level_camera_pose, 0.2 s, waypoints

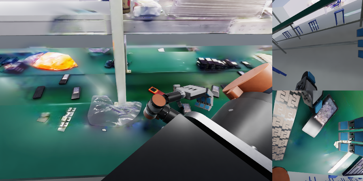R 318 594 497, 13 93 -34, -99 14 3, 68, tips -99 -55 142, -117 -137 144, -91 -155 141, -64 -172 138. L -518 808 -193, -79 38 48, 54 8 84, 144, tips -104 36 147, -157 205 127, -127 221 127, -95 235 127. Base. Head -40 43. Camera 662, 0 68 73, 100 0 0
R579648374513593466401514503068t500500500i500500500m500500500r500500500 L371702202421538548554508584144t500500500i500500500m500500500r500500500 B500500500 E500500

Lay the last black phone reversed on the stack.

R584646378512593465401514505072
